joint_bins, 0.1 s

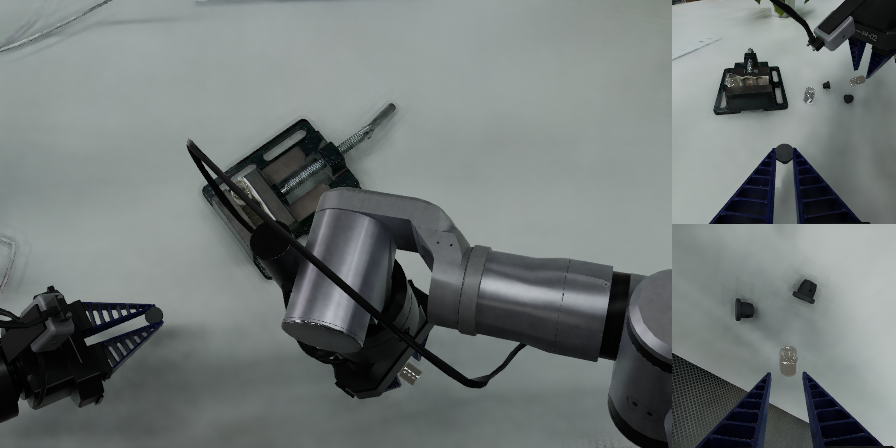R joints -74 -20 76 -77 -74 93 -66, 291 -58 40, -16 -17 -97, 76 -65 -1, 34. L joints -30 70 -71 -77 9 -45 48, 354 208 68, 39 -84 -37, -90 -44 5, 18. Camera 189 20 1012, 26 -1 -96, -5 -100 0

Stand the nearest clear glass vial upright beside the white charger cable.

129 132 130 137 129 126 125 80 128 128 128 128 128 128 128 29
